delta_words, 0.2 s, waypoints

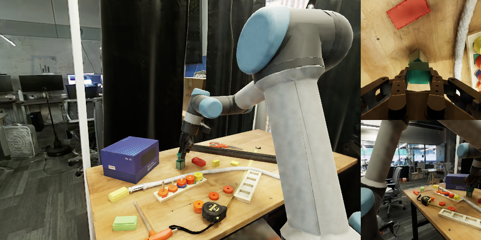R 2 370 803, -30 95 -7, 24 0 -97, 32. Camera 441, 0 25 97, 100 1 0

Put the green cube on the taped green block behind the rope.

R right 1 down 3 tipaway 0 close 31
